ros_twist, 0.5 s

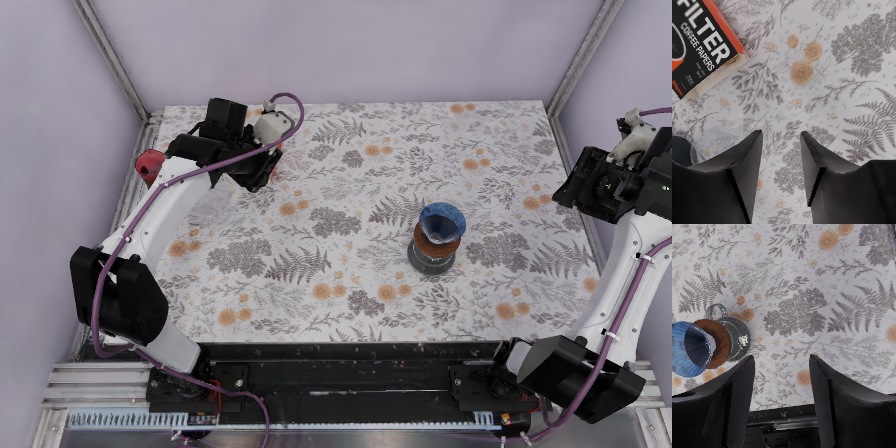R 259 -394 288, 70 0 -71, -24 -94 -24, 47. L 383 183 202, 55 -32 -77, -66 -73 -17, 33. Camera -181 9 953, 51 2 -86, 0 -100 -2

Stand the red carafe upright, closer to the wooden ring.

right_twist: {linear: {x: 0.000, y: 0.000, z: 0.000}, angular: {x: 0.00, y: 0.00, z: 0.00}}
right_gripper: {position: 0.045}
left_twist: {linear: {x: 0.117, y: 0.253, z: -0.009}, angular: {x: -0.15, y: 0.12, z: 0.93}}
left_gripper: {position: 0.033}
